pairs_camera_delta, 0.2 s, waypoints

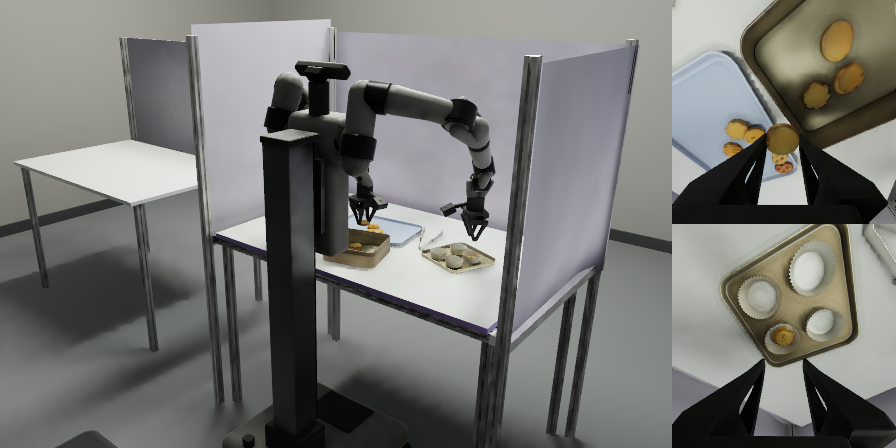R 445 37 2018, 0 94 34, -8 -34 94, 46. L 97 -11 2167, -2 94 35, -84 18 -51, 38. Base. Camera 819, 0 -94 -34

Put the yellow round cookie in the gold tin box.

R: position x=+0 y=+0 z=+0 rotation rx=+0.5 ry=-0.1 rz=-0.2 grip=+1 | L: position x=+0 y=+27 z=-44 rotation rx=+0.1 ry=+1.6 rz=-1.1 grip=-2 | base forward=+0 left=+0 turn_left=+0.0
